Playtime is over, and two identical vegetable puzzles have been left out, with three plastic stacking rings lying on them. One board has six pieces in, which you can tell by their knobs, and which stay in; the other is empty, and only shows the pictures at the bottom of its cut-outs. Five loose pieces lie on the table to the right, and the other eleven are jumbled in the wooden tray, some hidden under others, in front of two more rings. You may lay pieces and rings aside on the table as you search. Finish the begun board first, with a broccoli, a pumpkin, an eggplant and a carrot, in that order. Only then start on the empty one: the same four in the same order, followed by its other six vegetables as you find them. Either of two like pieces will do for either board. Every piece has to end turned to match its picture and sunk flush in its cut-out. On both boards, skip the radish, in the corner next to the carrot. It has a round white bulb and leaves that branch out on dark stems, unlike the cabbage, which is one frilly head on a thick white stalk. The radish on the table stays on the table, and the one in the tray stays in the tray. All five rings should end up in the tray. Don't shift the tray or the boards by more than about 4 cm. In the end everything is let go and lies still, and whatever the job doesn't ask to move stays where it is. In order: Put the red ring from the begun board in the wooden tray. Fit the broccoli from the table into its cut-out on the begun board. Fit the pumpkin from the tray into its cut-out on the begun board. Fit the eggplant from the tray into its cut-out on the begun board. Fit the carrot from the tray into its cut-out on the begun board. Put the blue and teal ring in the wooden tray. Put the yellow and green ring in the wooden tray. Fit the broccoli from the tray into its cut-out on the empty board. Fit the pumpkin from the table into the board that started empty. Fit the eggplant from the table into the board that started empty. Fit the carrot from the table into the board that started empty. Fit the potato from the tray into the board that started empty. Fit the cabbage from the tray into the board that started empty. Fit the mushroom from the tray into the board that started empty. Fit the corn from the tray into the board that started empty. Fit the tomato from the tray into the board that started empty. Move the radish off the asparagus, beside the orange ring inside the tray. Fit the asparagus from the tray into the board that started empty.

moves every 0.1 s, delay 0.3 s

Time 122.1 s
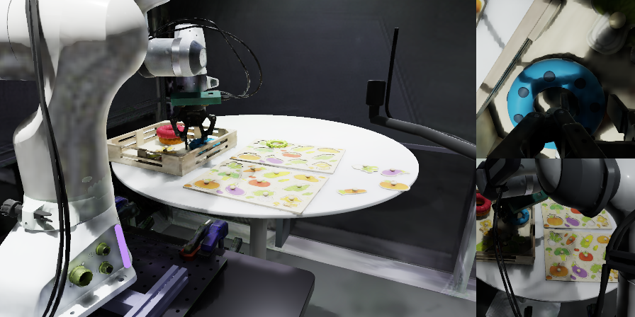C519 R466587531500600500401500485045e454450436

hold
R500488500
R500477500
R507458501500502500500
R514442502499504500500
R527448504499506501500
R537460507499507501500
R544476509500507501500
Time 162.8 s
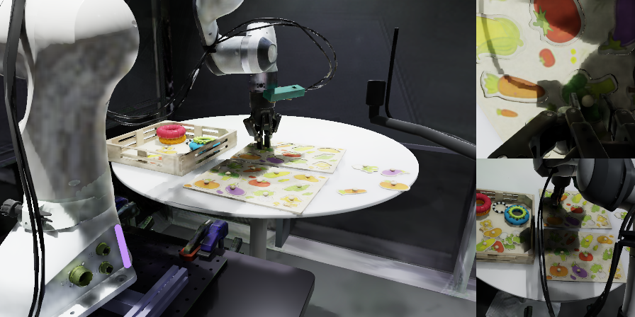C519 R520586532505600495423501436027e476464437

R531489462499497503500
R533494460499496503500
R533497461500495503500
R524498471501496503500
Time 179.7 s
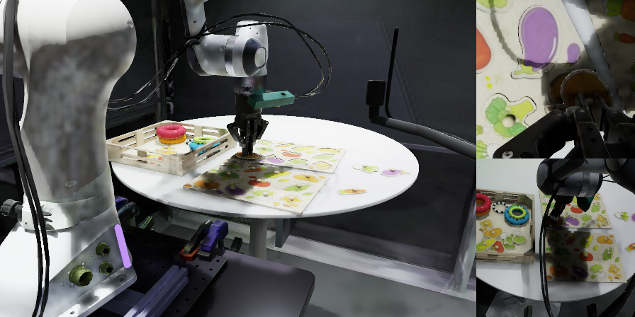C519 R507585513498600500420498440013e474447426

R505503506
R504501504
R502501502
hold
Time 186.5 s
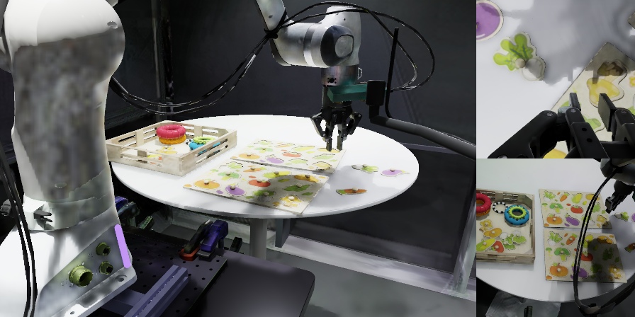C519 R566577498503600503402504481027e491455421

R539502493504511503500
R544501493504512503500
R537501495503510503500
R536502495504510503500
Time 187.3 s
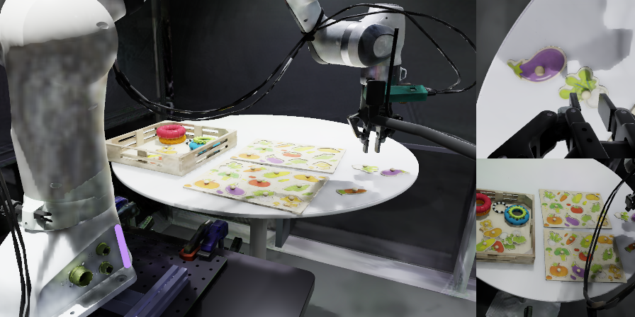C519 R589576492503600505400503499027e500465419

R520502500504506502500
R515504501503506502500
R512506502503506502500
R510508502503506502500
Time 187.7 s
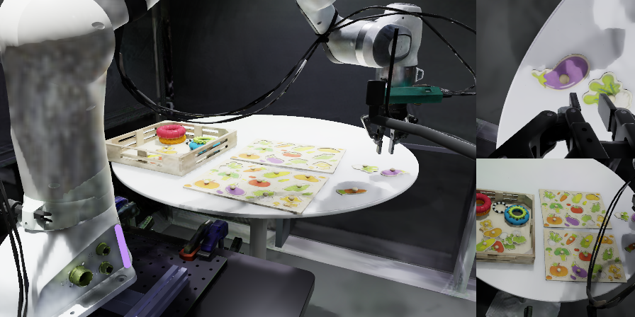C519 R597576490502600506400502505027e503470419

R509508501504505502500
R509509500504505502500
R509508499504505503500
R508505499504504502500
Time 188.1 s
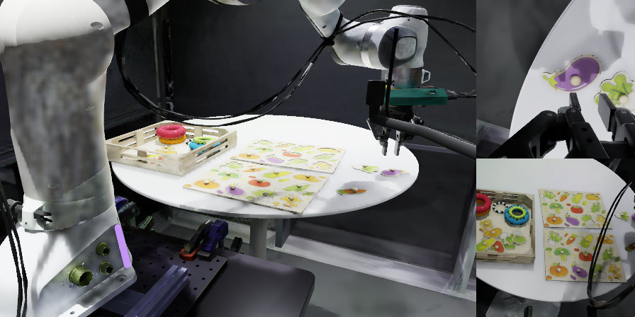C519 R600577490503600506400502509027e505474419

R506503500503503502500
R503501501503503502500
R502500501503502502500
R501500501503502502500
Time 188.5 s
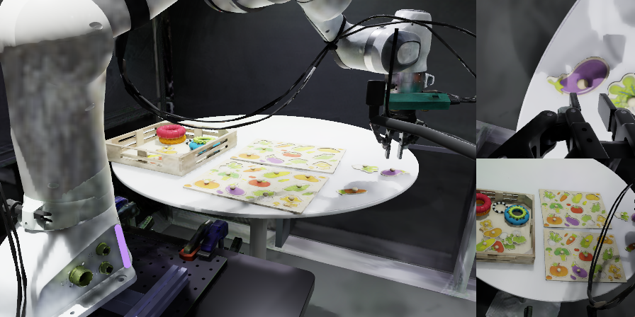C519 R602579489503600506401502512027e506477419

R501501501503502502500
R501501500503502502500
hold
hold
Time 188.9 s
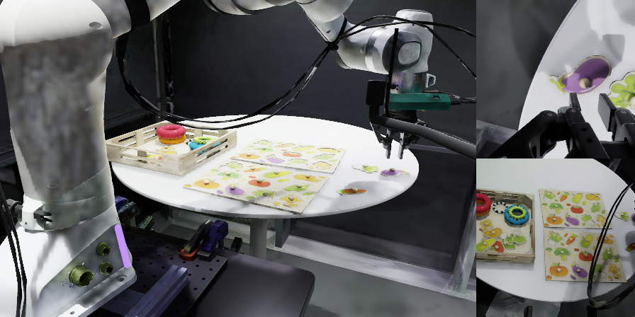C519 R602579490502600507401501513027e506478419

hold
hold
hold
hold
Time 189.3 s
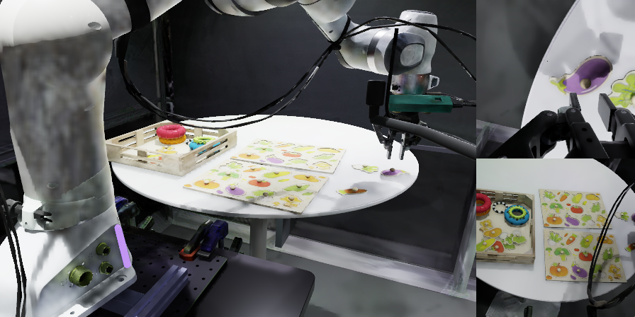C519 R603579489501600509401500516027e507478418

R498506499
R498512498
R498515497
R499513498
R500512498
R502510498
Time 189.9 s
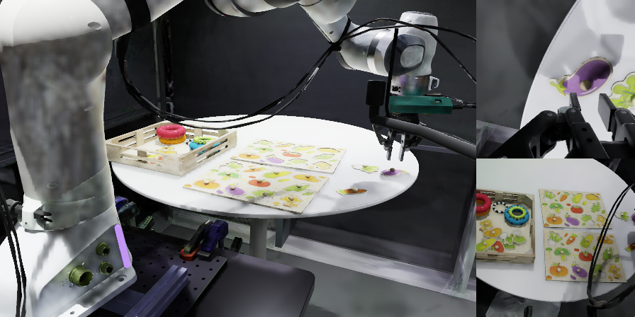C519 R602581489500600509401499515027e507479418

R502509498
R502510498
R502510498
R501509498
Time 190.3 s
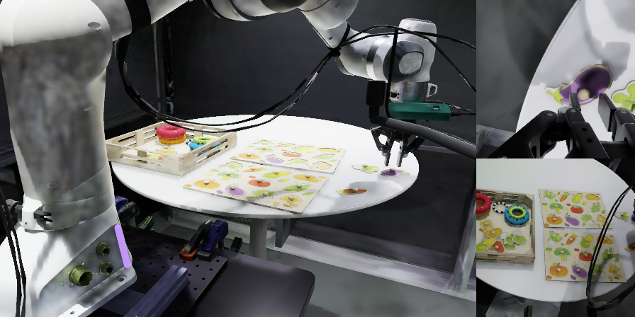C519 R601584488499600508401498515027e507480418

R501507498
R501504499
R501502499
hold
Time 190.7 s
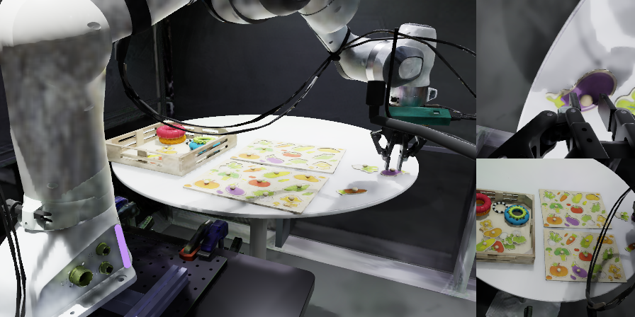C519 R601587488500600508401498515027e508481418

hold
R501501500502500498474
R500501499501500499474
R498501499501500499478
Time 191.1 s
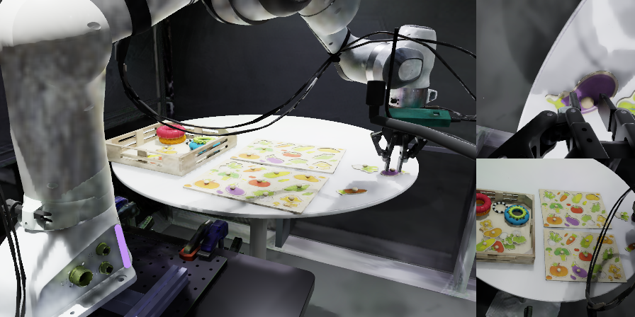C519 R602587488500600508401499515027e508481418

R497499499500500500487
R496499499500500500488
R496499498500500501488
R496499498500500501488
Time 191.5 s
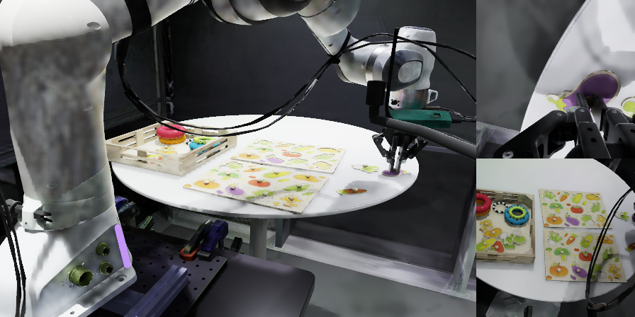C519 R603588488502600509401500515012e508481418

R497499499
hold
hold
hold
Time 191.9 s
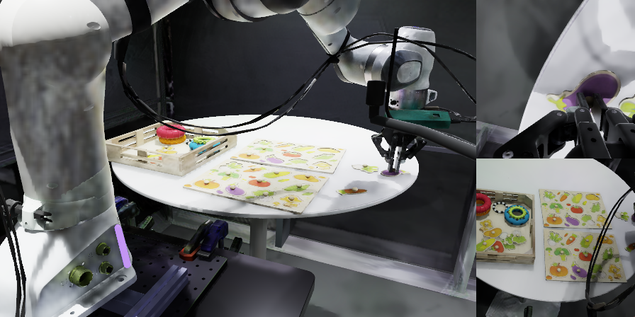C519 R602588488501600510401500515012e508480418

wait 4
R501488500500498500490
R501477500499496500490
R490471503499488499490
R478468505498481500490
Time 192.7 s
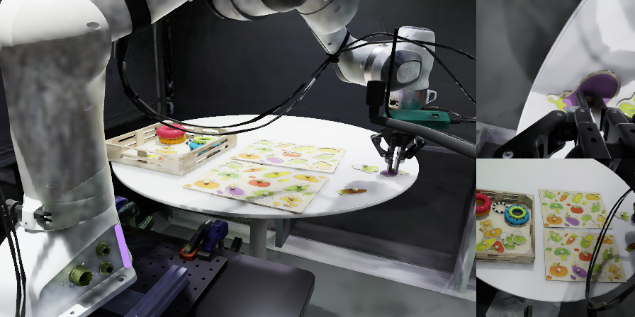C519 R601588488501600510401500515012e507479418

R464478507497476500490
R454488506495474500490
R449496505495473499490
R449500505495473498490
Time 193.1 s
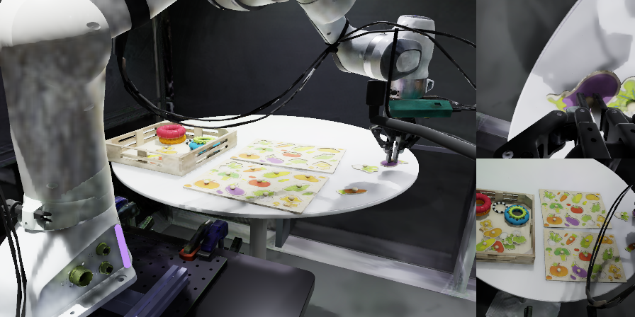C519 R600581490501599512400501503012e506475418

R451501505495472497490
R453501504496472497490
R454500504496473497490
R456499504497473497490
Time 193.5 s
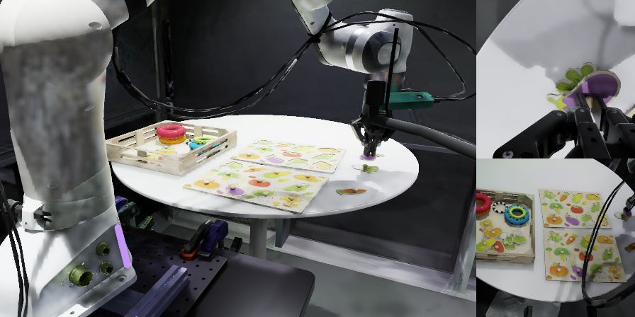C519 R583579495497600509404499473012e502466418

R457498505497473497490
R458498505497473497490
R458499506498473497490
R459499506498473497490
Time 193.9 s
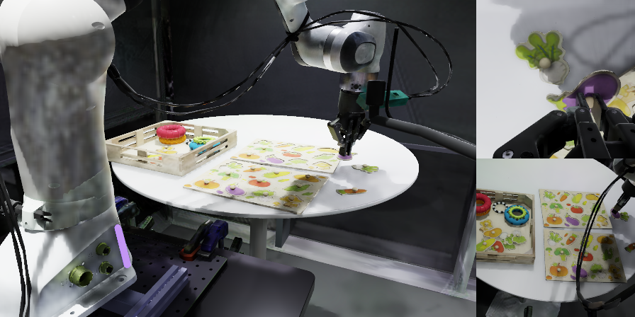C519 R569580498495600507415499448012e497460418

R460499507498473497490
R461499507498473497490
R461499508499473497490
R462499508499473497490
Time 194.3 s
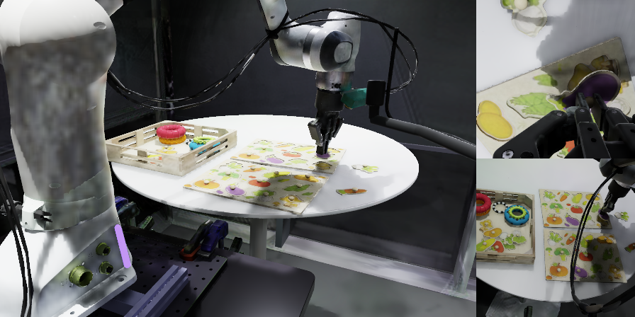C519 R556580501493600505430499429012e494455418

R463499508499473498490
R464499509499474498490
R478499506499481497490
R481499505500483497490
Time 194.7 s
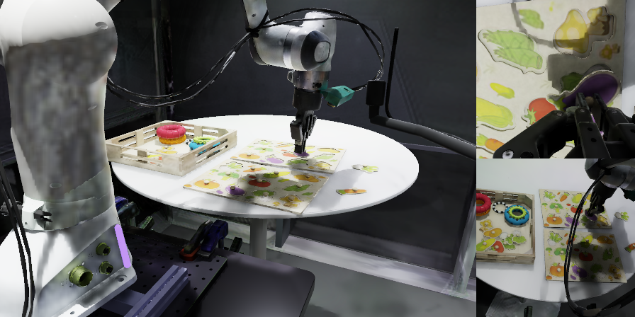C519 R541580505492600502453498412012e491452418

R485499504500484497490
R486500505500485498490
R491499504500489497490
R497504504500491497490
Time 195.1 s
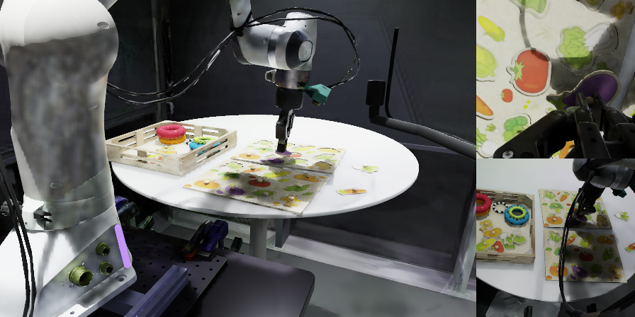C519 R530580507490600501473498404012e489450418

R501507502500493497490
R504509502500494497490
R505510503500495497490
R506511504500495497490
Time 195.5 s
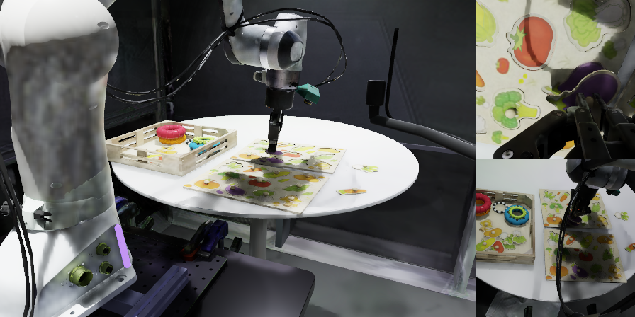C519 R524581508490599500485498401012e488450418

R507511505500497497490
R508512506
R510512507
R511511507
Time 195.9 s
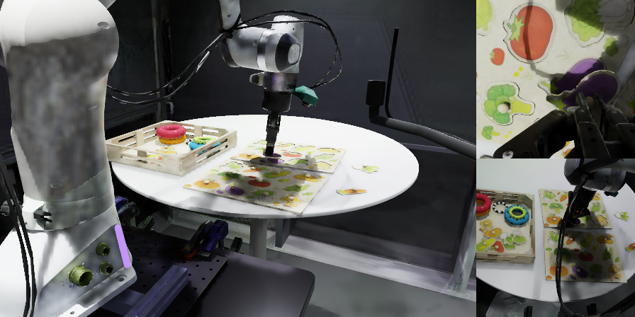C519 R522582507490600499490498400012e488450419

R511510506
R512510506
R512508506
R512508506
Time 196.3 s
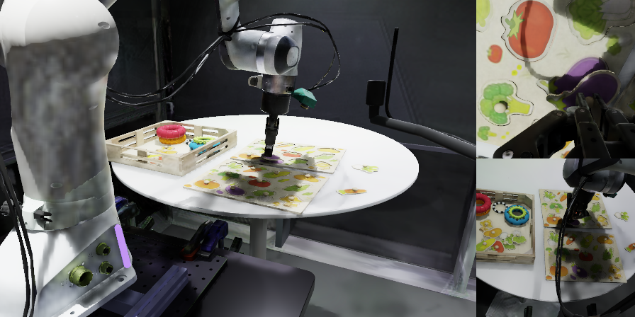C519 R522584507490600499491498400012e488450419

R512507506
R512506506
R512506506
R512506506
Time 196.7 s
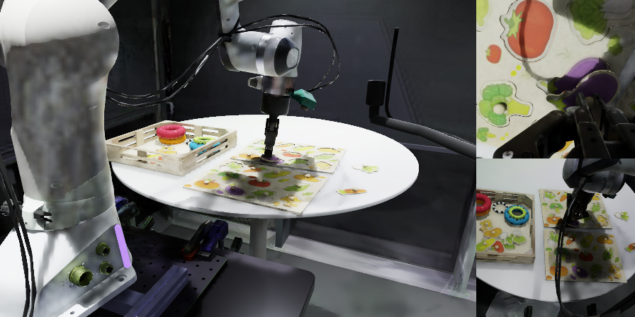C519 R521585507490600499491498400012e488451419

R512506506
R510505506
R508503505
R504501504
R501500502
